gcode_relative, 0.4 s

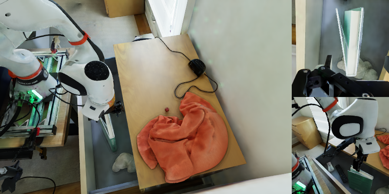R 337 -215 63, -8 -2 -100, 96 26 -9, 88. Camera 479 -539 843, 4 47 -88, 100 -6 1

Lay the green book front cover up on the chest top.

G91 G1 X-4.0 Y-1.3 Z-54.5 A0.0 B0.0 C0.0 S87.9
